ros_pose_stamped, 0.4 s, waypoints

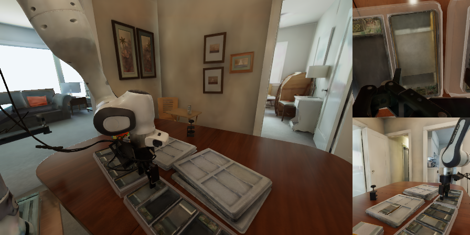R 397 -71 46, 1 4 -100, 5 100 4, 88. Camera 181 -494 438, 64 72 -29, 74 -67 -2
pose: {position: {x: 0.3968, y: -0.0708, z: 0.0462}, orientation: {x: 0.023, y: 1.000, z: 0.018, w: 0.004}}
gripper: {position: 0.0883}

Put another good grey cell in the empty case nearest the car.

pose: {position: {x: 0.4794, y: 0.0398, z: 0.0586}, orientation: {x: 0.290, y: 0.957, z: 0.003, w: -0.002}}
gripper: {position: 0.0879}
